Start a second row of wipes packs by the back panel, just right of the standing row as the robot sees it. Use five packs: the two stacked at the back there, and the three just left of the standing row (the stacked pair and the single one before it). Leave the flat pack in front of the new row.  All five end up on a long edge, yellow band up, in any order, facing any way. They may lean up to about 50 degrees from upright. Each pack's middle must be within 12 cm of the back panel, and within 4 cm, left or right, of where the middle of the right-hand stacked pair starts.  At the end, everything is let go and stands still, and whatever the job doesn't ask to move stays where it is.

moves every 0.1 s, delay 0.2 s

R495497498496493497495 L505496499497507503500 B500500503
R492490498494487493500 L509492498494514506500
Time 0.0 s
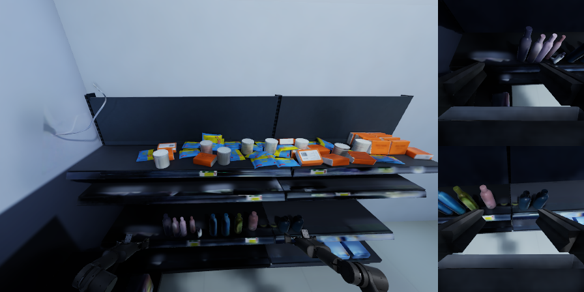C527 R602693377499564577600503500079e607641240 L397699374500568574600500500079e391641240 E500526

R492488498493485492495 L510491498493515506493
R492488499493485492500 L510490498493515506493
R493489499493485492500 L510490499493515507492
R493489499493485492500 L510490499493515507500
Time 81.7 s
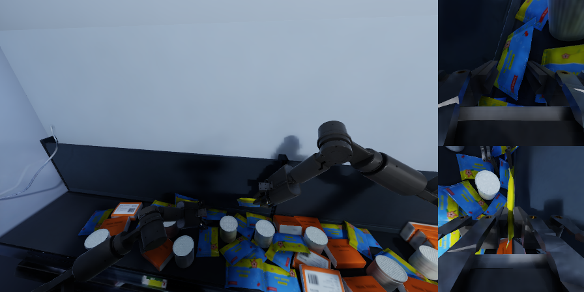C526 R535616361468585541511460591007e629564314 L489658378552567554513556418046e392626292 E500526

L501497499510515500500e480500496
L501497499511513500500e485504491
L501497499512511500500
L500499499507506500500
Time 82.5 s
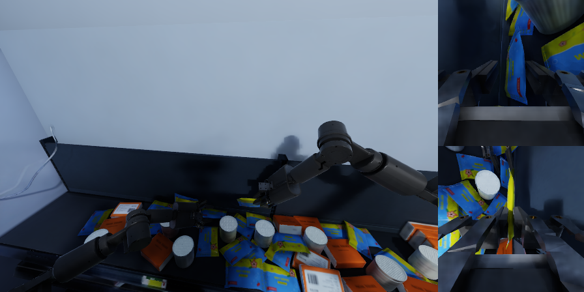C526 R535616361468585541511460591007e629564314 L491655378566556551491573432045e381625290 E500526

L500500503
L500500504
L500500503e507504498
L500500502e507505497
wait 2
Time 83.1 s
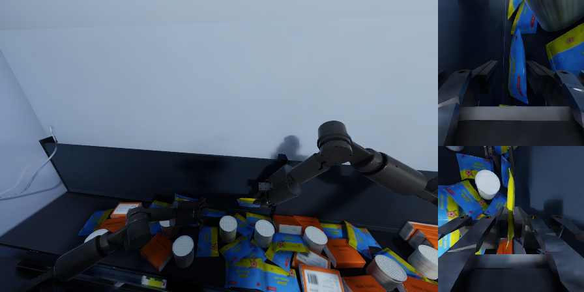C526 R535616361468585541511460591007e629564314 L490654379566555551491573433045e382625290 E500526

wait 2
L501500502498497503500
L502499503496495506500
L502498504496495507500
L502497505496495506500
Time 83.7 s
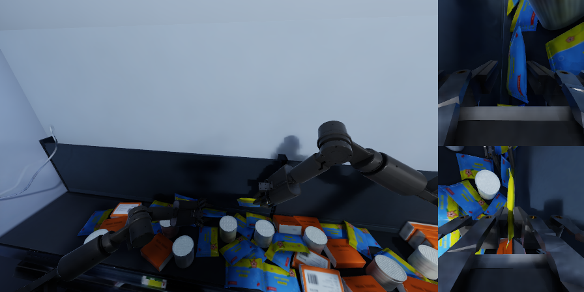C526 R535616361468585541511460591007e629564314 L490655380562559552491571430045e385625291 E500526

L502497504496495506500e527497508
L503498504496495507500e530497507
L504498503496494506500
L502497504496494506500
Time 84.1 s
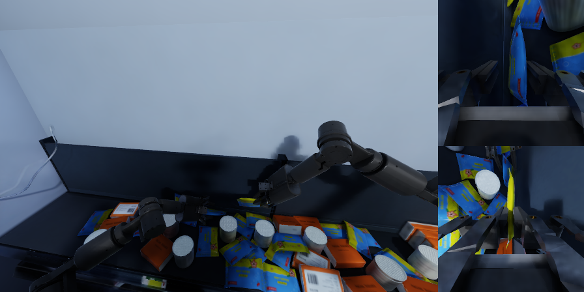C526 R535616361468585541511460591007e629564314 L491654381552568552489565425045e395623296 E500526

L501498503496497505495
L501499502496499502495
L501499502497499501492
L500499502497499501492
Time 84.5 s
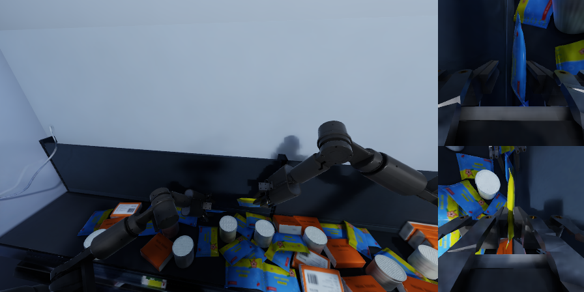C526 R535616361468585541511460591007e629564314 L491653383543575550489559420039e404618301 E500526

L501500501496500501492
L501500501496500502492
L500499501496499502492
L500499502496499501492
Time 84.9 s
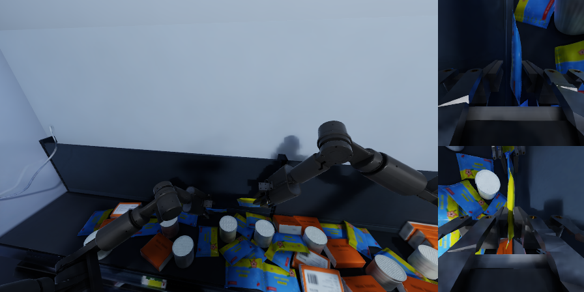C526 R535616361468585541511460591007e629564314 L492653383541578547489555417029e405615303 E500526

L501498500498500500492
L501496499500500500492
L500496498500500500492
L500495498500500500495e496495505
